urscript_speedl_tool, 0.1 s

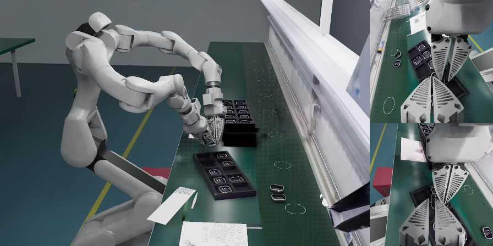R 100 748 1806, 40 79 46, 91 -27 -33, 16. L 142 743 1807, 5 85 -52, -91 26 32, 2. Camera 870, 0 34 94, 100 0 0

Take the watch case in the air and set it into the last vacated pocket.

speedl(in_tool([0.004, 0.003, 0.004, 0.00, 0.00, 0.00]), a=5) # right
rq_move(220) # right
speedl(in_tool([0.000, 0.000, 0.000, 0.00, 0.00, 0.00]), a=5) # left
rq_move(255) # left
